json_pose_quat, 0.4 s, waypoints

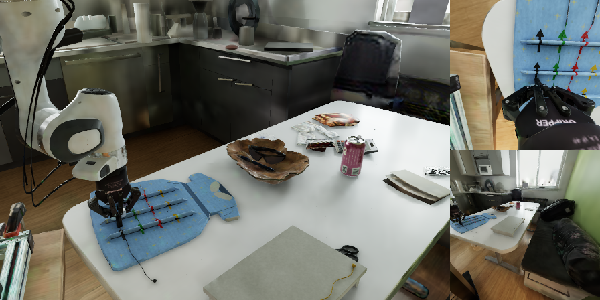R 276 256 20, 0 0 -100, 99 13 0, 3. Camera 277 -510 572, 32 84 -44, 93 -36 0
{"arm": {"position": [0.276, 0.256, 0.020], "rotation": [0.000, 0.660, 0.751, 0.001], "gripper": 0.003}}

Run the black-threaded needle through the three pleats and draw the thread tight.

{"arm": {"position": [0.276, 0.244, 0.036], "rotation": [0.001, 0.666, 0.746, -0.001], "gripper": 0.020}}
